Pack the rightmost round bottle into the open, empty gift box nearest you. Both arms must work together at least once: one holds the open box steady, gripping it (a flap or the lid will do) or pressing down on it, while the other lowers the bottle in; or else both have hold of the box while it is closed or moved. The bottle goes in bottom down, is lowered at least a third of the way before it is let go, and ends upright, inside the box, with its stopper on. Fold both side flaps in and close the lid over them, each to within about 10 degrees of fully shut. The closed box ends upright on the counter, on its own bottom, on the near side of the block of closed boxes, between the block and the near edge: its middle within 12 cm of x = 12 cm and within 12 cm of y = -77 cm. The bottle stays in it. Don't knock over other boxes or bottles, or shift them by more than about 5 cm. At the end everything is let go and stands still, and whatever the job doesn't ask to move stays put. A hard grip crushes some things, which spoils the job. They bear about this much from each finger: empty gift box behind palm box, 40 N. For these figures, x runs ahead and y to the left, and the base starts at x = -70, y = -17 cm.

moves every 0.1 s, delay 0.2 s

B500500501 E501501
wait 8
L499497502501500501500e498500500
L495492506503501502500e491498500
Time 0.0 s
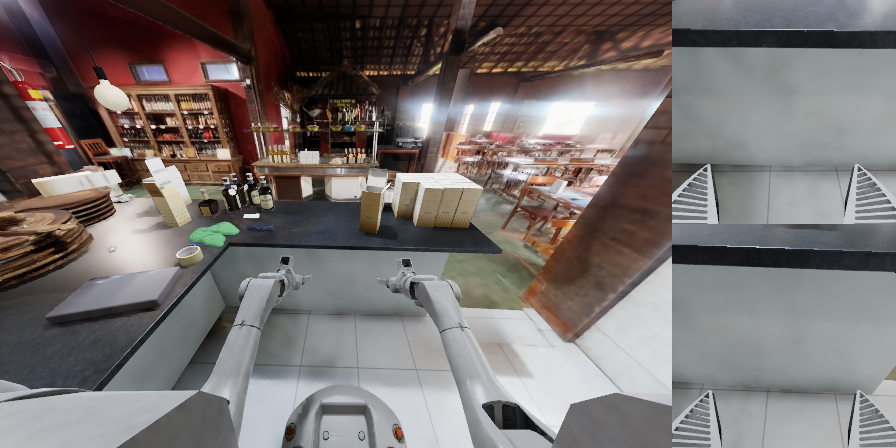C530 R564668409500569573600499501119e554605266 L454665413501566575600500498119e438604267 E500530

L491484512506503504500e481496500
L486477516509505506500e472493500
L483472517510506507500e464490499
L482469516511506509500e458486499
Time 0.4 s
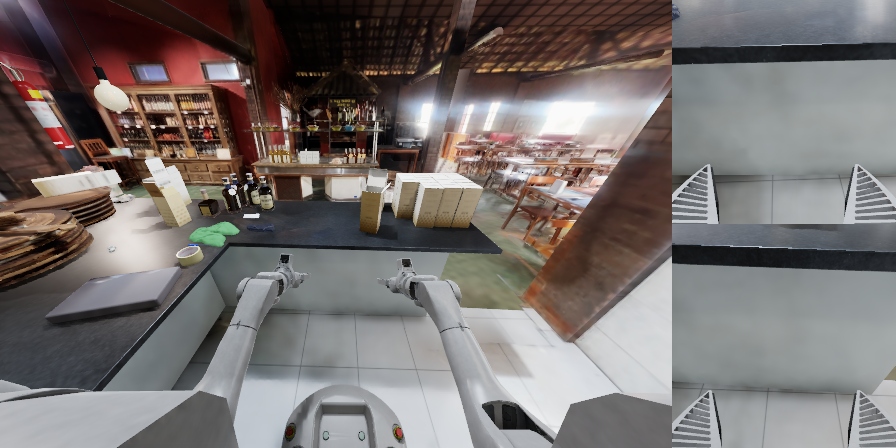C530 R564669409500569573600499501119e554605266 L453660418502561579600505494119e432602268 E500530

L482467514512507509500e453481499
L482468510512508509500e450475498
L480471505511508509500e449469498
L479475499509508508500e450464498
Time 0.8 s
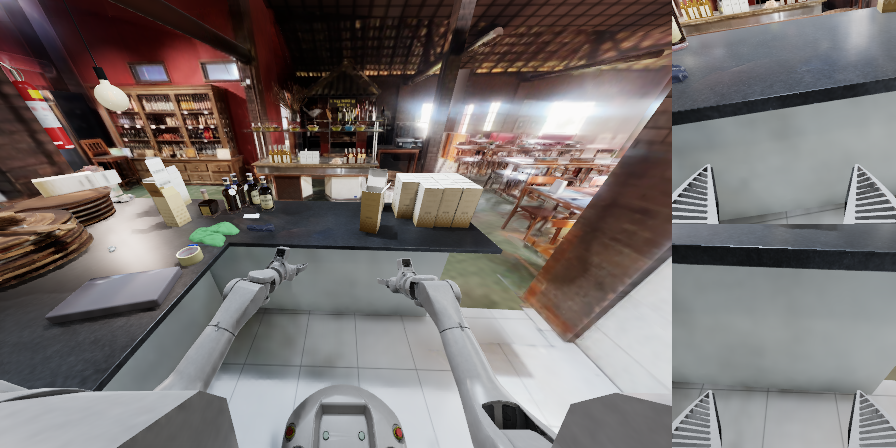C530 R564669409500569573600499501119e554605266 L449648423505548588598516486119e415595268 E500530

L476478494508507507500e452459498
L472482490506506507500e456455498
L467486487505505506500e460451499
L462487486503503505500e466450499
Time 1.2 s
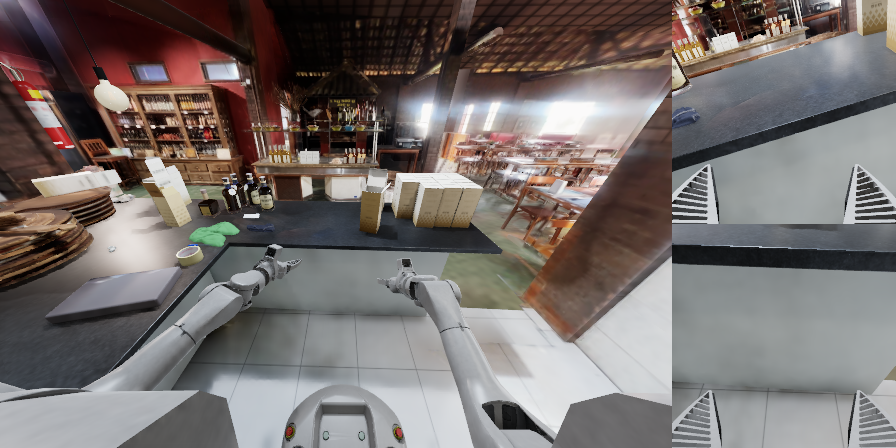C530 R564669409500569573600499501119e554605266 L442640421511539592594526478119e398581268 E500530

L456488485502500505500e471450499
L454488485502499504500e477452499
L454488486501498504500e482455499
L455488488501497504500e487460500
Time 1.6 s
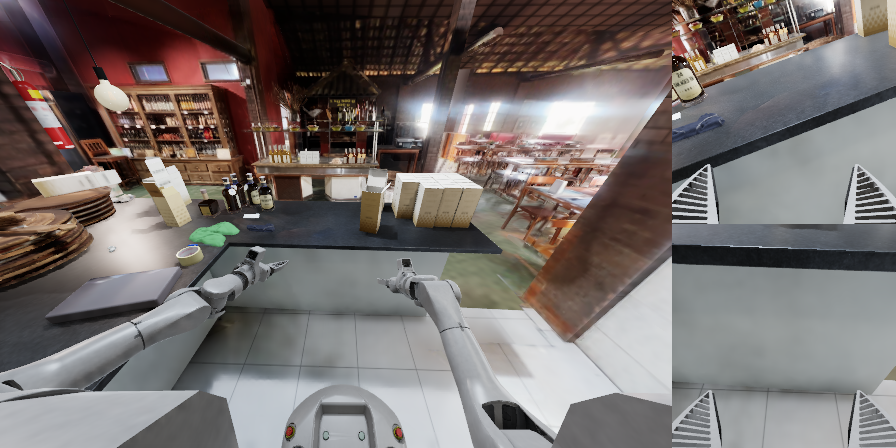C530 R564669409500569573600499501119e554605266 L429636416511537592592530477119e387565267 E500530

L463489490501497503500e491467500
L471490493501498502500e494476500
L482492496e497485499
L492497498e499493499
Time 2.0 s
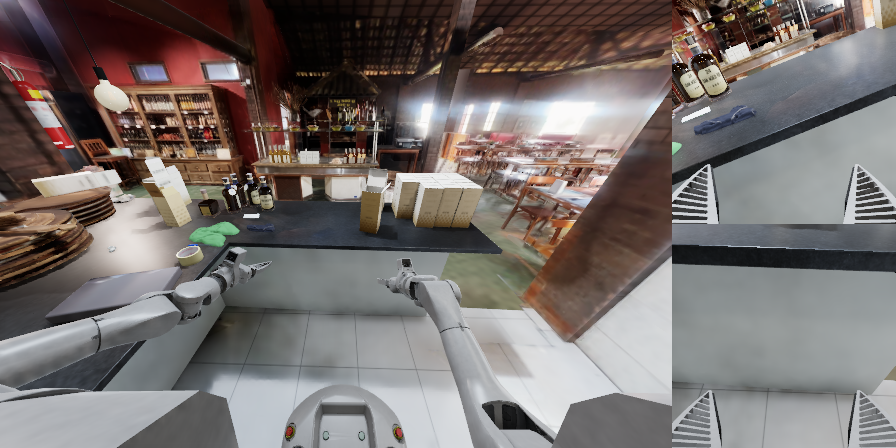C530 R564668409500569573600499501119e554605266 L414633412507536593592534481119e382551268 E500530

L498501498
L500501499
hold
hold
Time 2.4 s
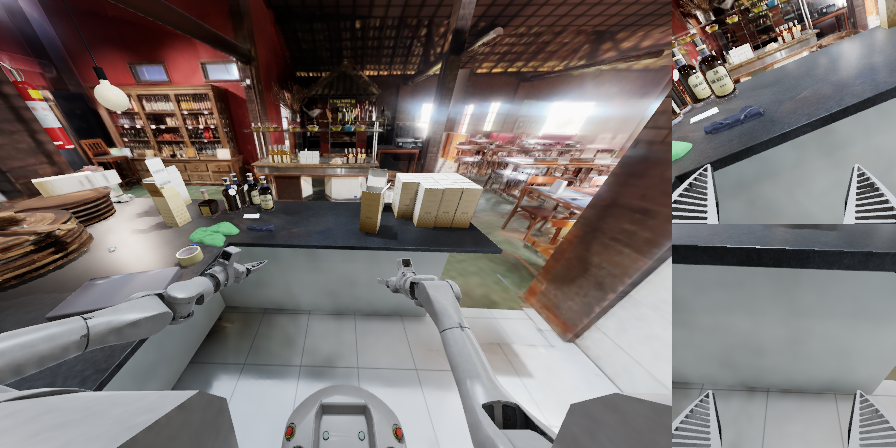C530 R564668409500569573600499501119e554605266 L410631411506536593592535481119e381548268 E500530

Le500500500
L501501501499499499500e500500502
L502501503499499498500e501500504
L503500506499498497500e501500506
L503498509500498497500e502501508
L504496512500498496500e502500510
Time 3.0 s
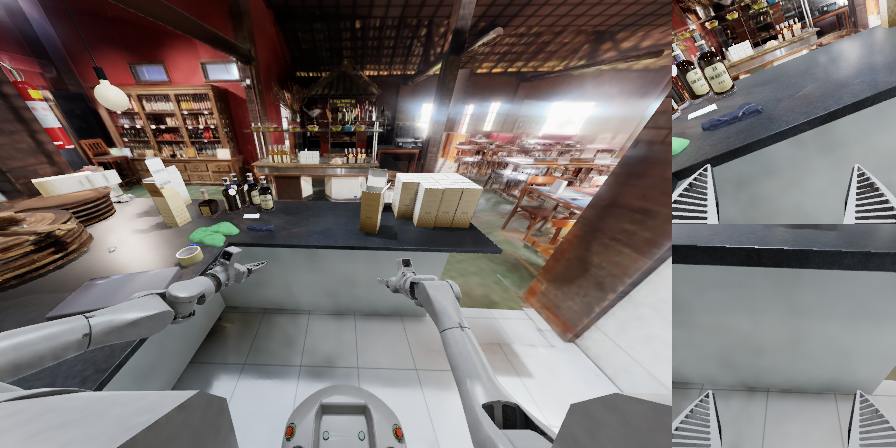C530 R564668409500569573600499501119e554605266 L411633411506537593593532481119e381548269 E500530

L505495515500497495500e502500512
L506492518500497494500e503499514
L507490520500497494500e503497516
L507489521500497494500e503495517
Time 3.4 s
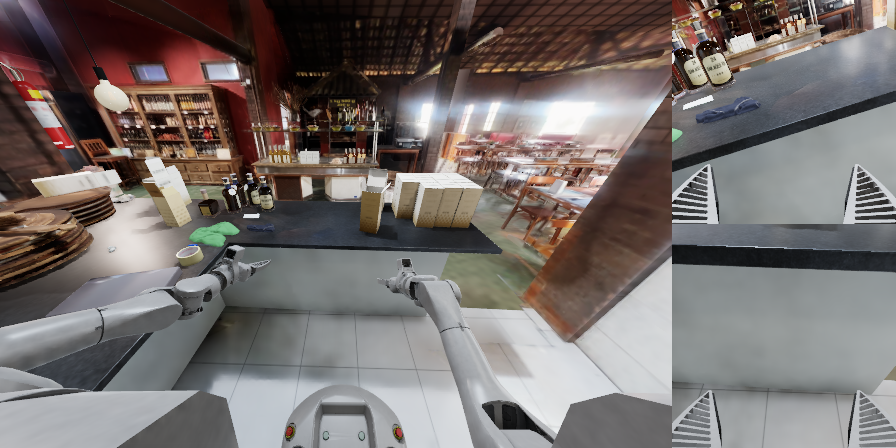C530 R564668409500569573600499501119e554605266 L413635414505539592595526484119e382548273 E500530

L507485523500497494500e504494518
L507483524500497494500e504491519
L507484524500497494500e504489520
L505480526500497495500e505487521
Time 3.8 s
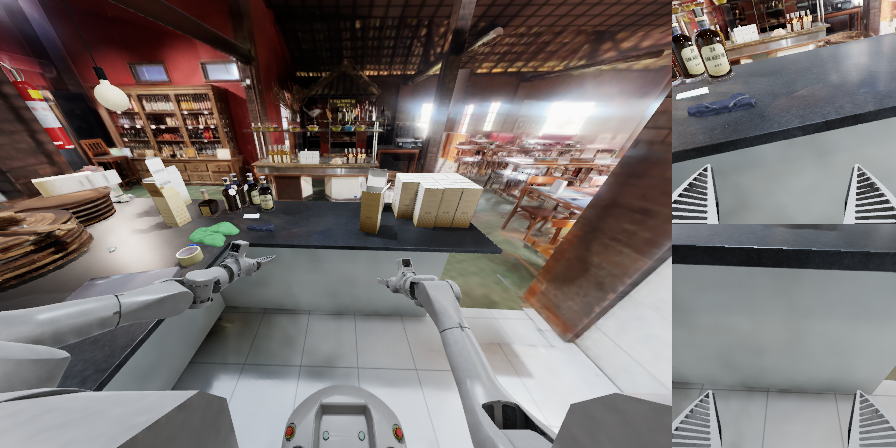C530 R564668409500569573600499501119e554605266 L417635420505543590598516487119e384546280 E500530

L504475527500497495500e505484520
L502474526500497496500e505481520
L499474524499496496500e505479519
L495469525500495497500e505477518
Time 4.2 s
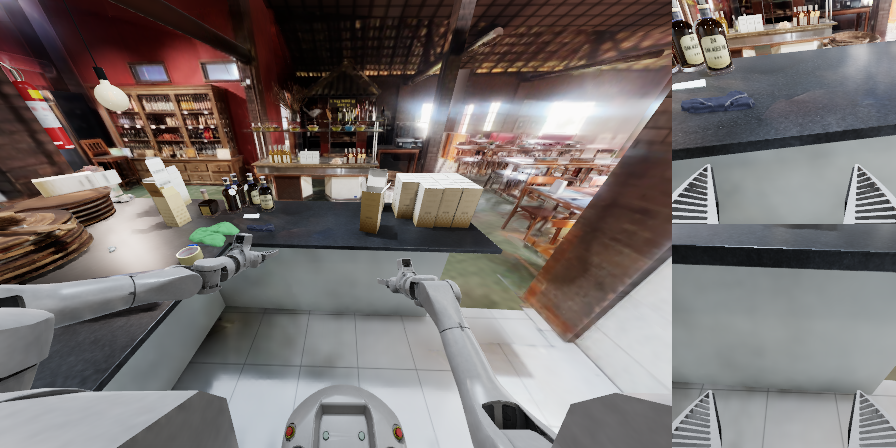C530 R564668409500569573600499501119e554605266 L418633426505545589599509490119e385542287 E500530

L492469523500495498500e505475516
L488467522500495498500e505473514
L483463521501495498500e504470511
L478462518501494499500e504469508
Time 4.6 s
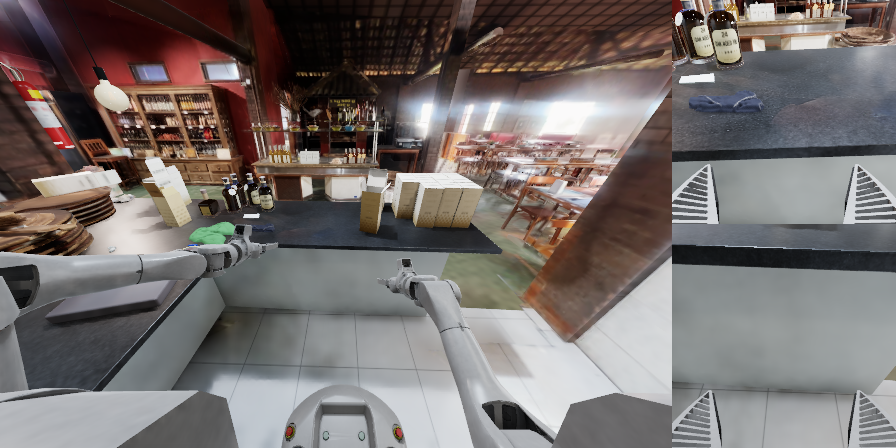C530 R564668409500569573600499501119e554605266 L416628431501549587600504497119e387534293 E500530

L475458518501494499500e503468506
L471457516501493500500e503468503
L468458512501493500500e503469501
L465459508501492500500e502470498
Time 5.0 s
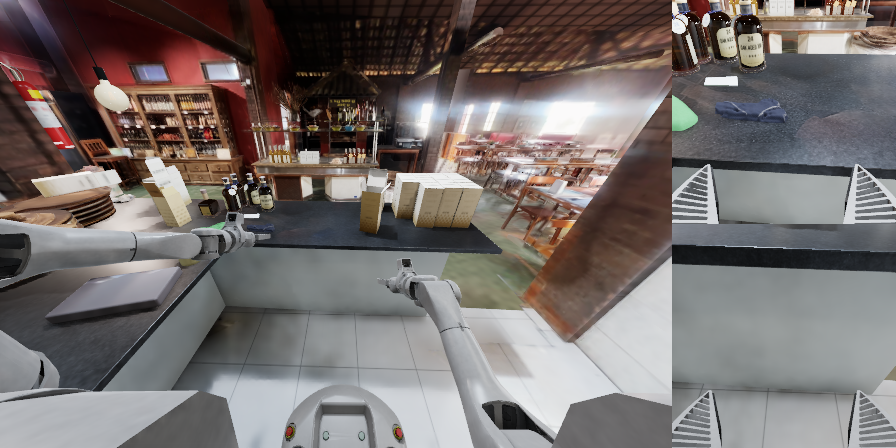C530 R564668409500569573600499501119e554605266 L406620435494552585600502506119e389523296 E500530

L463458507502492500500e502471496
L462460504502492501500e502473495
L461460502502492501500e501474493
L462460500503492500500e501476492
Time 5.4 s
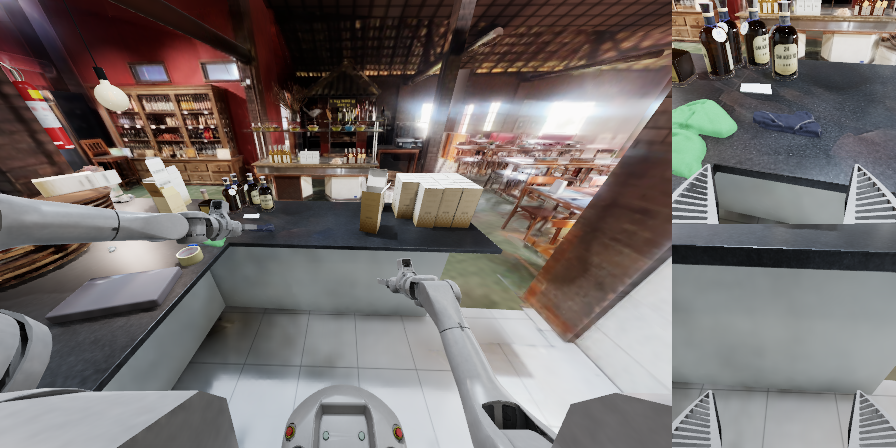C530 R564668409500569573600499501119e554605266 L389608435484553583598502518119e390511295 E500530

L463464498502492500500e501478491
L467465498503493500500e500481491
L471471496502494500500e500484491
L475475496502494500500e500487492
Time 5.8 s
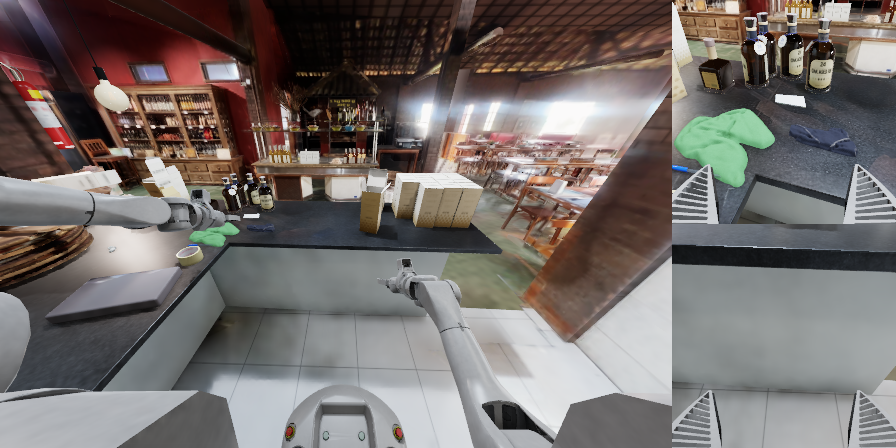C530 R564668409500569573600499501119e554605266 L375599433476552582596501528119e390504293 E500530

L479479497502495500500e500489494
L485486496501497500500e500492495
L491489499e500495497
L498493501e500497499
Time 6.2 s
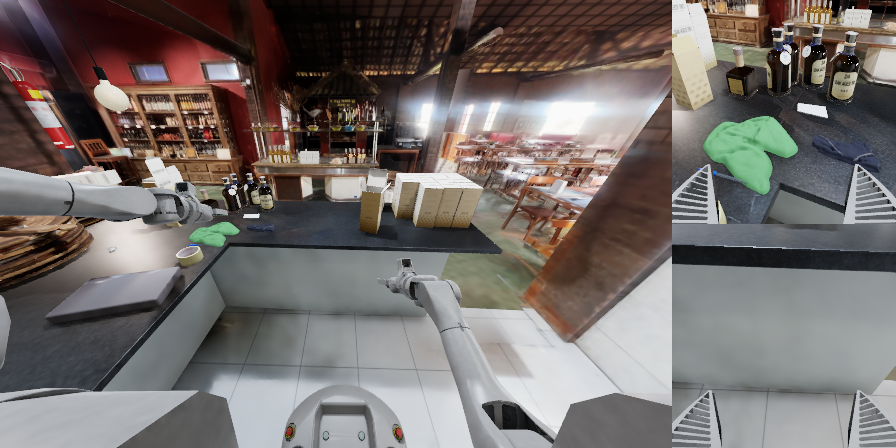C530 R564668409500569573600499501119e554605266 L364592430469551580593500536119e390500290 E500530

L500498500
hold
hold
hold
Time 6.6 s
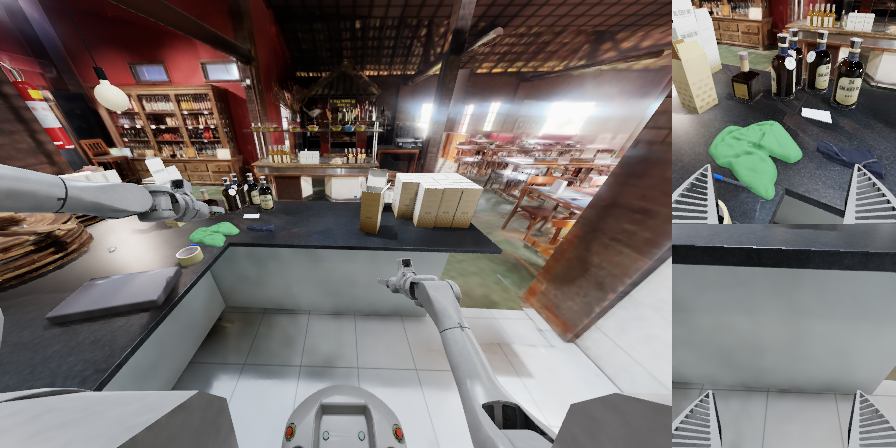C530 R564668409500569573600499501119e554605266 L363590431469550581593500536119e390499289 E500530

hold
R500498500501500499500e500500497
R498494501504500496500e499502491
R494487501508500493500e497503481
R489480499512500490500e496504471
R481471496515500490500e495504463
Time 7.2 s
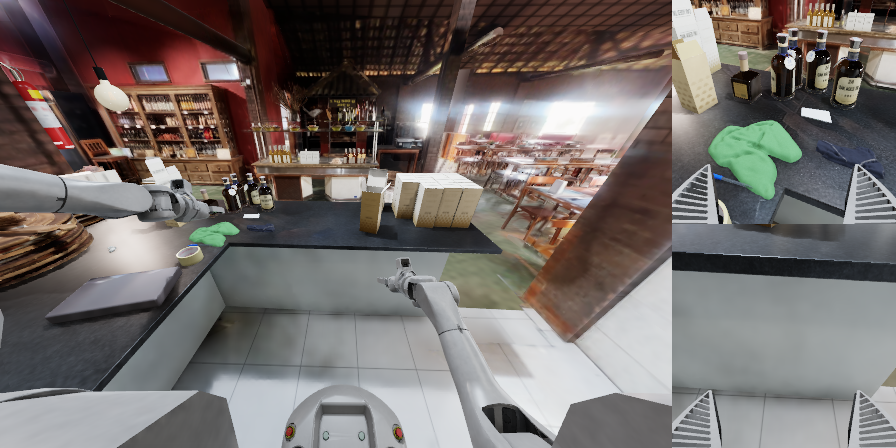C530 R563665411503564577600494501119e553605262 L364590431469550581593500536119e390499289 E500530

R472462490518500491500e495503457
R466452482520501493500e495501452
R460445473521502496500e495498449
R458441464522502500500e495495449
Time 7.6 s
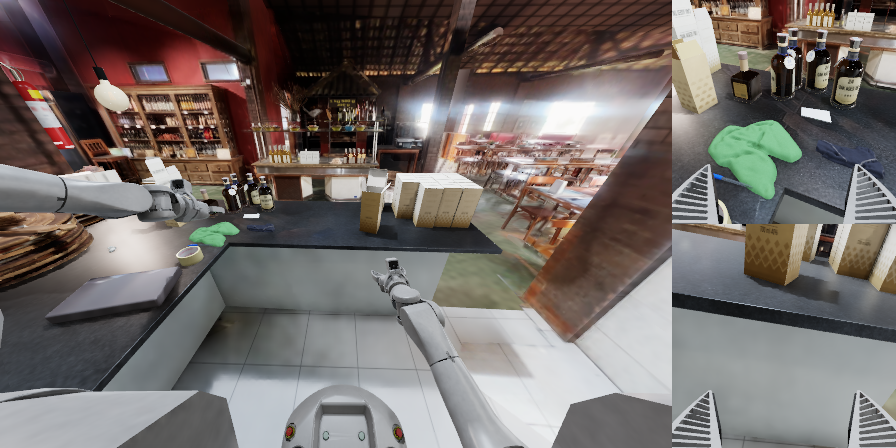C530 R554651410510545589598482497119e551606250 L364590431469550581593500536119e390499289 E500530

R460439457521503504500e496492450
R466442452518504507500e497490453
R474447452516504509500e498489459
R483456457513504509500e498489465
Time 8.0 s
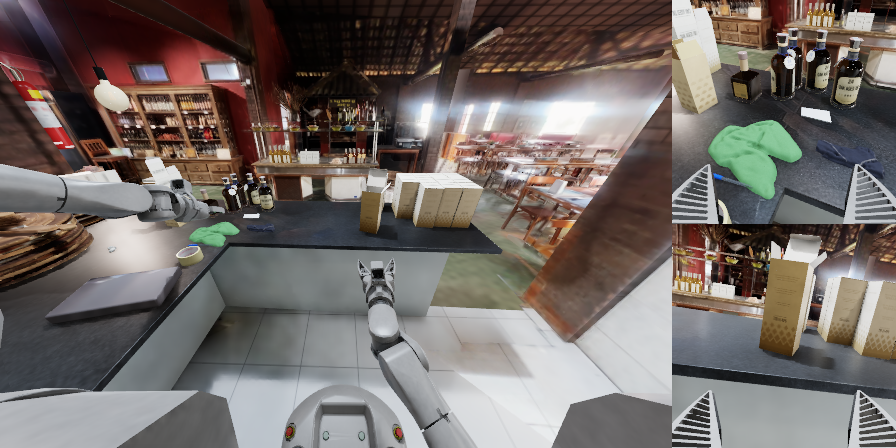C530 R536623394515514598598487487119e549604230 L364590431469550581593500536119e390499289 E500530

R489468465509503507500e499491473
R494482477505502505500e499494483
R498494489e500497492
R500499496
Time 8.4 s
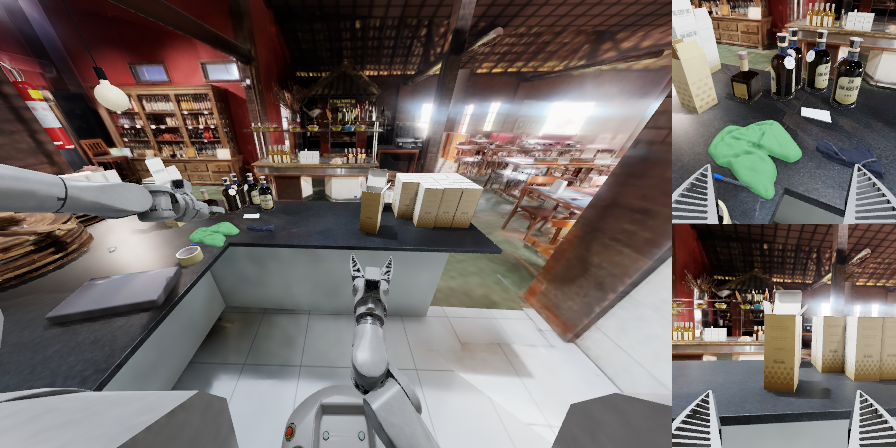C530 R531610382518502598598499482119e549601220 L364590431469550581593500536119e390499289 E500530

R500499498
R500499498
R499500498
hold
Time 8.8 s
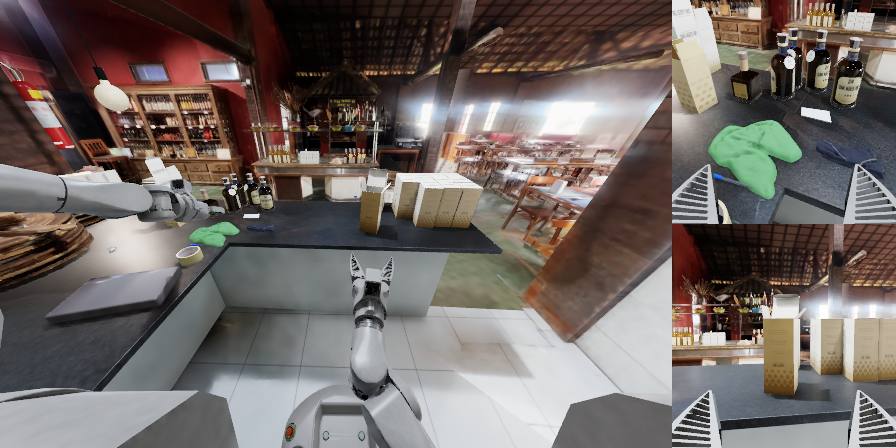C530 R531609381518501598598500482119e549600218 L364590431469550581593500536119e390499289 E500530

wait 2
B505500499
B510501498
B515501498
B519502497
B521502497
